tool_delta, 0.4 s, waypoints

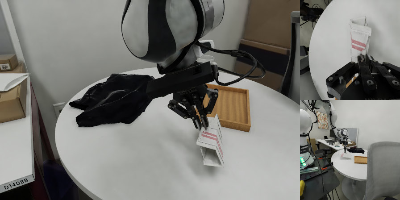R 135 309 435, 40 91 -12, -87 41 26, 10. Camera 403, 0 48 88, 100 0 0

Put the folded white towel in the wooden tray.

R506491492501500499490
